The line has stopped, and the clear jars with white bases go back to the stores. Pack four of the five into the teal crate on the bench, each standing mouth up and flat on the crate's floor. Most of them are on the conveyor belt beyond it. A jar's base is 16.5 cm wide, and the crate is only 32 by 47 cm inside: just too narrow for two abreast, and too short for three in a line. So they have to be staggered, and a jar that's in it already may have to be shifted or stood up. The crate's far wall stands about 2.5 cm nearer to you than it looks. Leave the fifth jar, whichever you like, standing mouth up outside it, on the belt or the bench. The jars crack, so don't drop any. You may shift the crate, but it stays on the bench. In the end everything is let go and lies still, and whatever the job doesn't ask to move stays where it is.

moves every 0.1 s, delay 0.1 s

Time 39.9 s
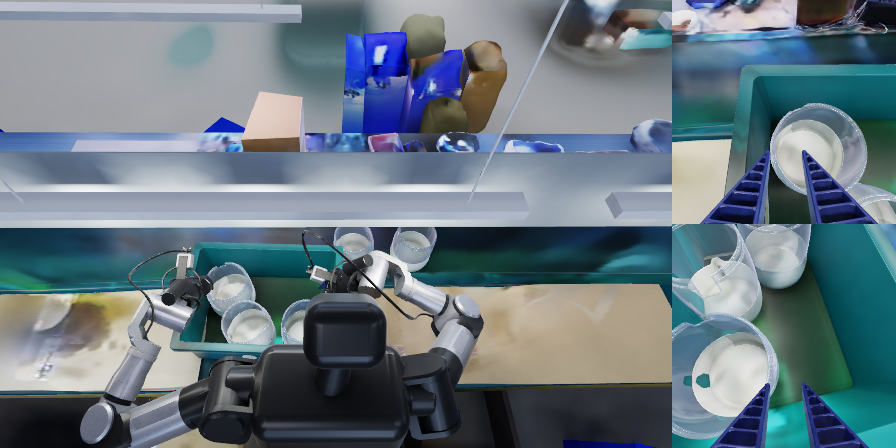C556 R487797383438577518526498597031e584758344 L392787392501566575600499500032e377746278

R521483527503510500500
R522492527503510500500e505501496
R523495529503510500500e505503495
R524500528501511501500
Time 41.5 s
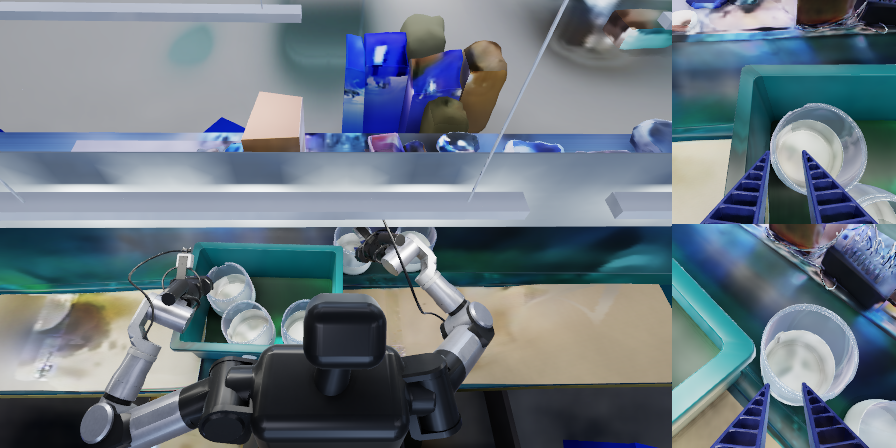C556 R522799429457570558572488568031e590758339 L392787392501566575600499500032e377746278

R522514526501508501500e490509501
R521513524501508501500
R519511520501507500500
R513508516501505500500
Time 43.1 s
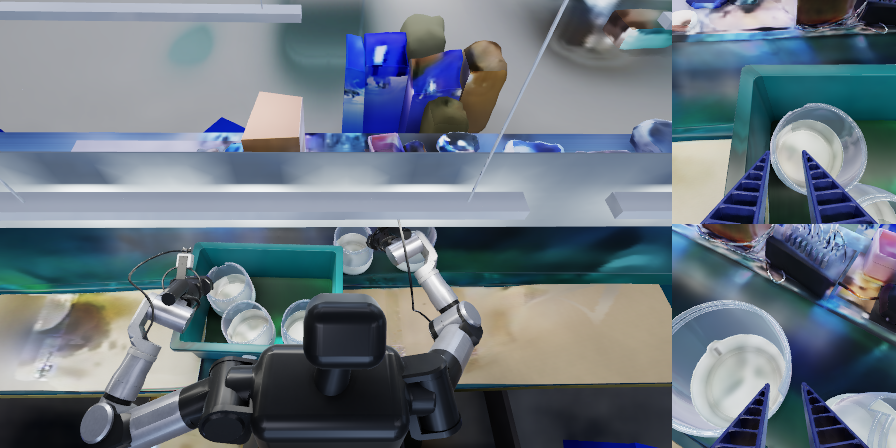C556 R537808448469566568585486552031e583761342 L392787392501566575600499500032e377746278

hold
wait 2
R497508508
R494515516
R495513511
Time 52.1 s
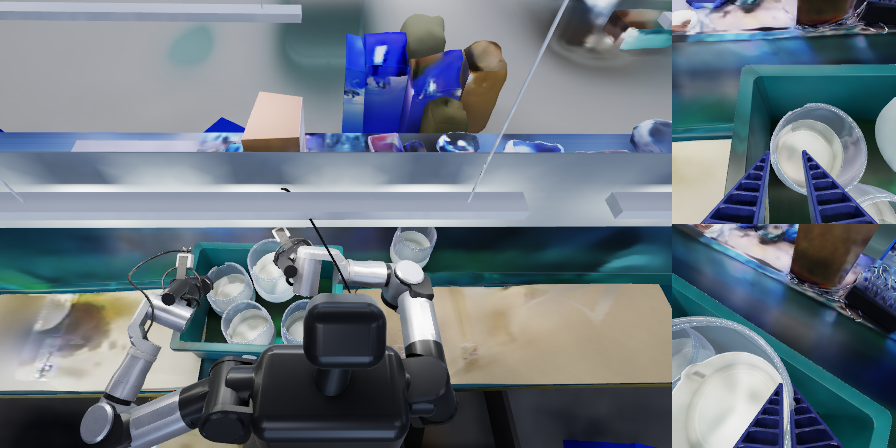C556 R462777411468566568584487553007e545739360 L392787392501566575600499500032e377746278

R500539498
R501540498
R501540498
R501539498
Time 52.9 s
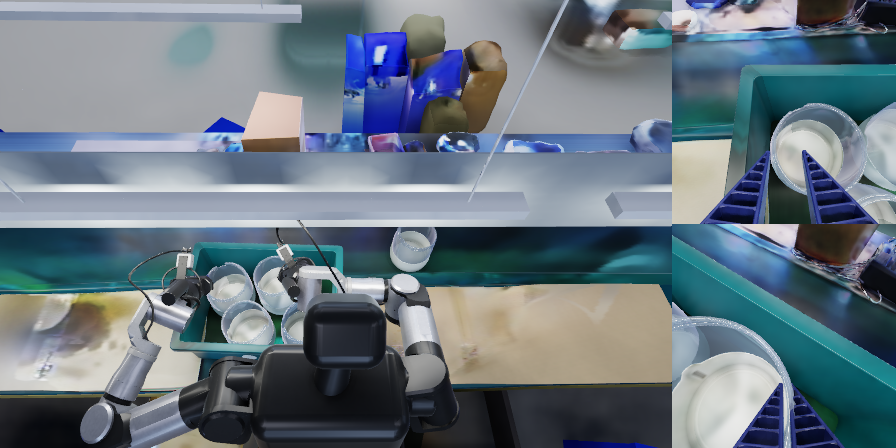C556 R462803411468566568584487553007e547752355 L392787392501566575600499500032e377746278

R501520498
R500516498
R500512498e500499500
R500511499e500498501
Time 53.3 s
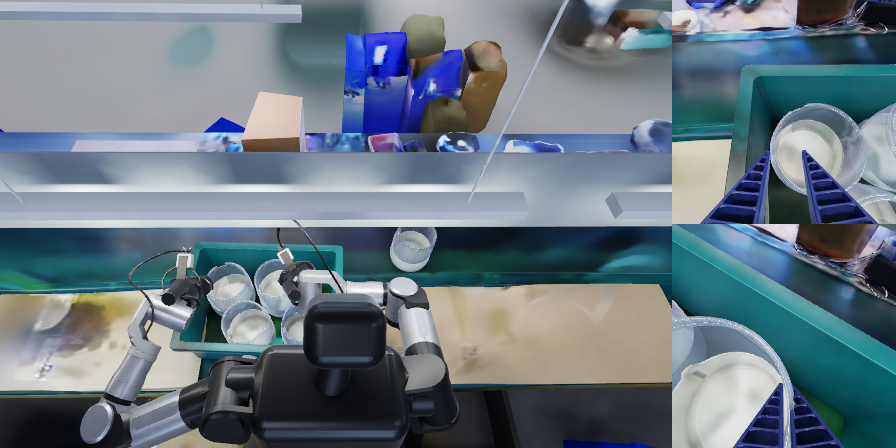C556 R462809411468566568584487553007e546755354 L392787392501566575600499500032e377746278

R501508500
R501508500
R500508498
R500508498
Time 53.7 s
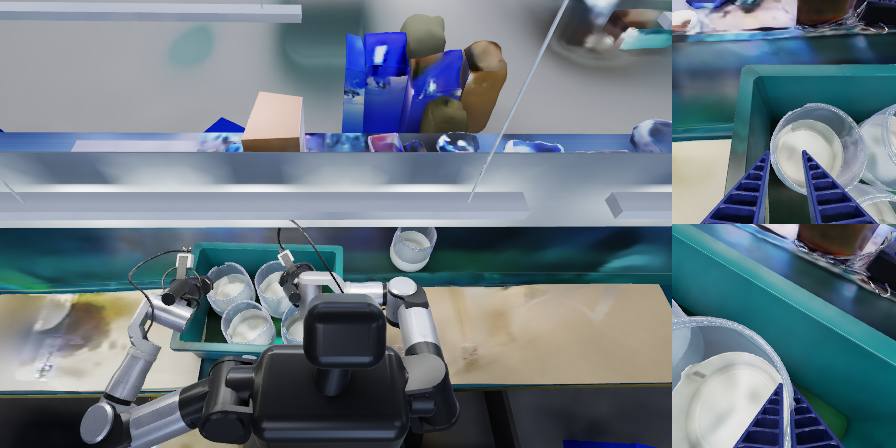C556 R462812411468566568584487553007e546755354 L392787392501566575600499500032e377746278

R500508499
R500506499
R500504498
R499502498
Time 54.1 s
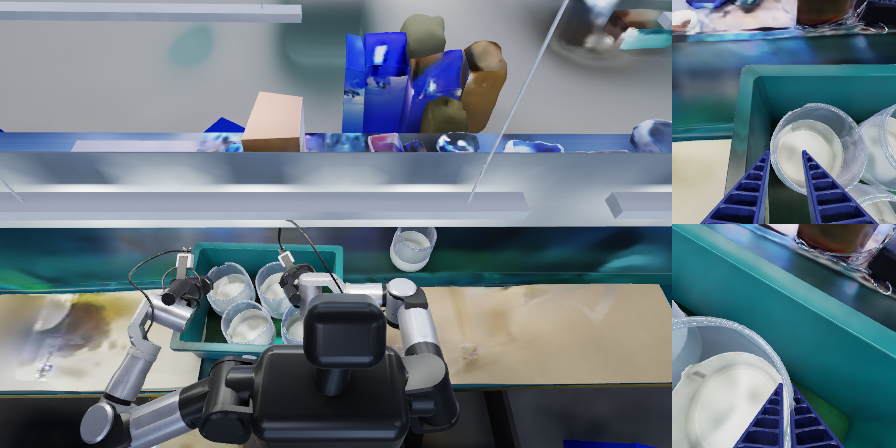C556 R462814411468566568584487553007e546755354 L392787392501566575600499500032e377746278

R500502498
R501502499
R501502499
R500502499
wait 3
R500500499499499500525
R500500499499499500525
R500500501500500500520
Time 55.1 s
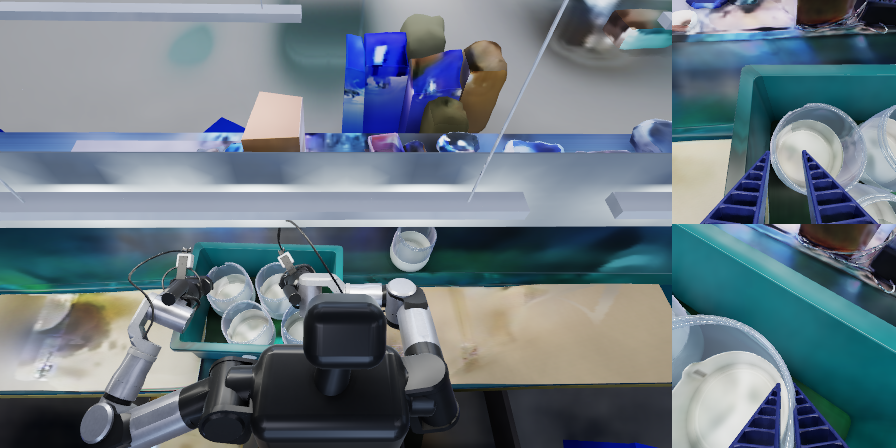C556 R462814411468567567584487553020e546756354 L392787392501566575600499500032e377746278

hold
hold
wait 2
R505491491
R509482482
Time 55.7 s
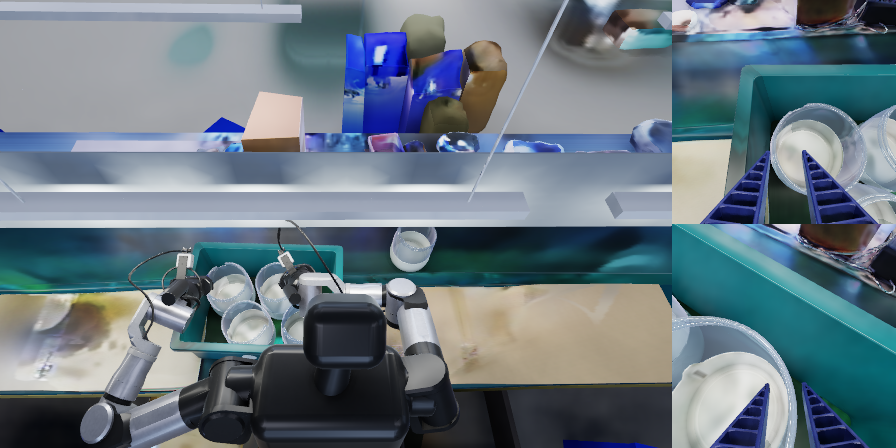C556 R463814410468567567584487553031e547755354 L392787392501566575600499500032e377746278

R509474475
R509472473
R508465478
R506458482
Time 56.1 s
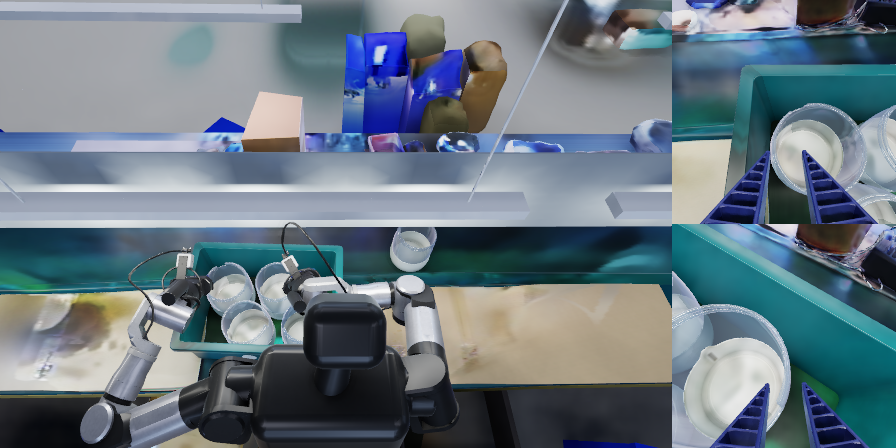C556 R467804401468567567584487553031e552752356 L392787392501566575600499500032e377746278

R504452487
R503451489
R501470495
R499489499
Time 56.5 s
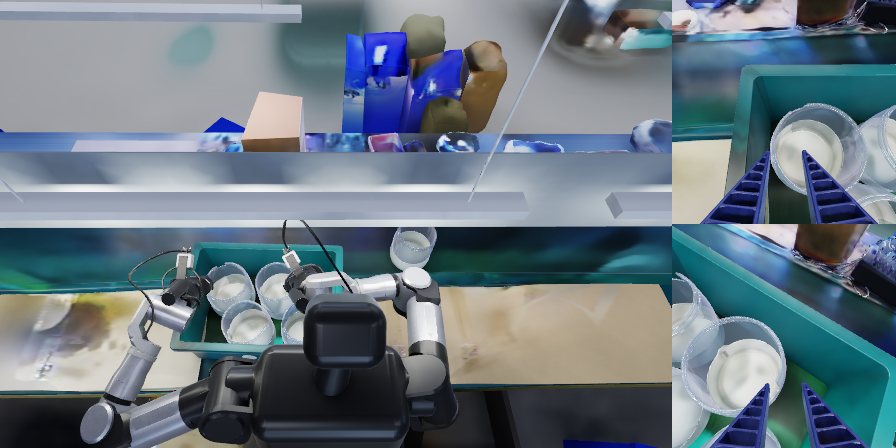C556 R469787396468567567584487553031e553746358 L392787392501566575600499500032e377746278

hold
hold
hold
hold
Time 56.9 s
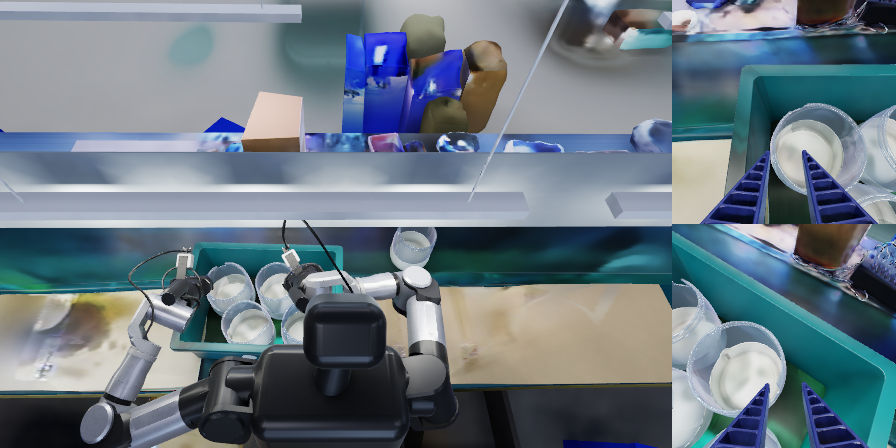C556 R469785396468567567584487553031e553745358 L392787392501566575600499500032e377746278

hold
hold
hold
hold
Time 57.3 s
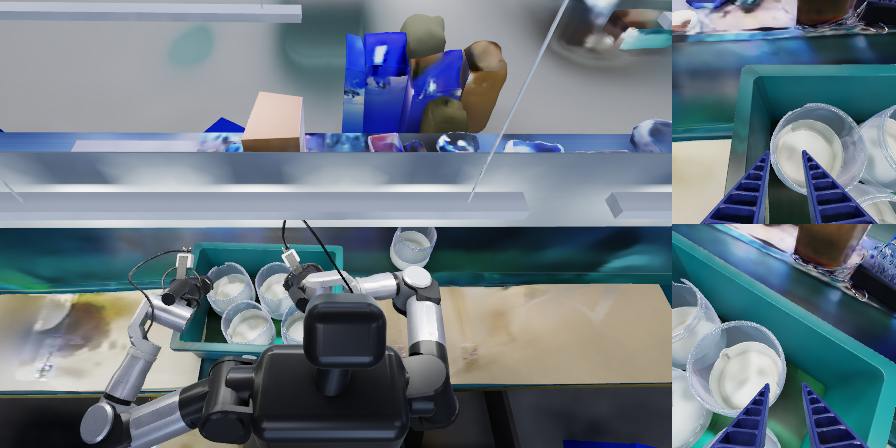C556 R469785396468567567584487553031e553745358 L392787392501566575600499500032e377746278

hold
hold
hold
hold
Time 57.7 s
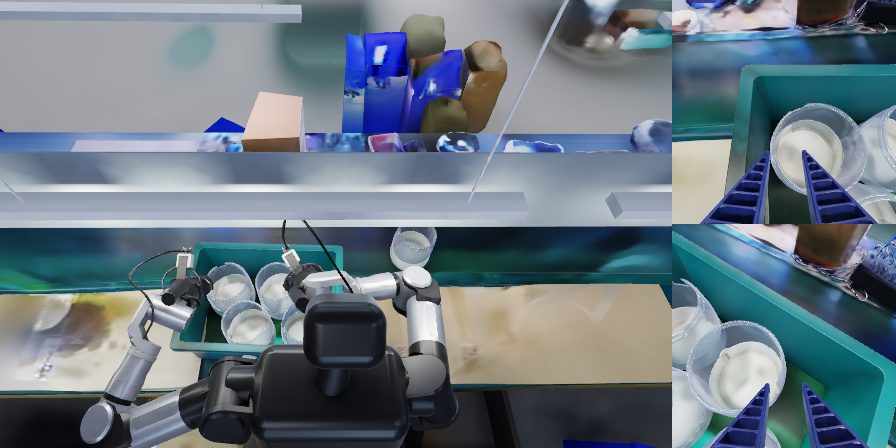C556 R469785396468567567584487553031e553745358 L392787392501566575600499500032e377746278

done
